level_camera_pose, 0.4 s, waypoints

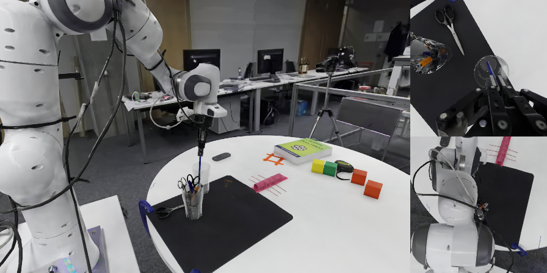R -33 398 836, -13 99 -5, -2 5 100, 7. Camera 579, -1 37 93, 100 3 0
R492600459487599495498505600007

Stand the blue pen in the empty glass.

R492601460488599494498506600000
